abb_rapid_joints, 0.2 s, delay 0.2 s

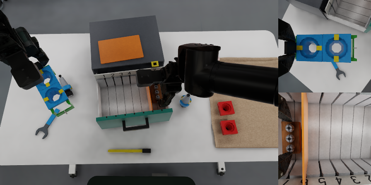R joints -94 -26 118 -86 -44 34 32, 507 -68 53, 10 24 -97, 98 13 13, 67. L joints -115 59 -113 -95 -6 -22 -78, 507 311 273, 17 11 -98, -53 84 0, 26. Camera 174 -3 850, 39 1 -92, 0 -100 -1
T_ROB_R: MoveAbsJ [-93.6,-25.9,118.3,-86.5,-43.6,33.8,32.5], vmax, fine, tool0;
T_ROB_R: g_MoveTo 67.4;
T_ROB_L: MoveAbsJ [-115.5,58.9,-113.0,-94.9,-5.9,-22.0,-78.5], vmax, fine, tool0;
T_ROB_L: g_MoveTo 25.9;

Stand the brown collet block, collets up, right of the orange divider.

T_ROB_R: MoveAbsJ [-90.8,-25.6,117.0,-84.8,-41.4,33.7,32.8], vmax, fine, tool0;
T_ROB_R: g_MoveTo 26.7;
T_ROB_L: g_MoveTo 0.0;
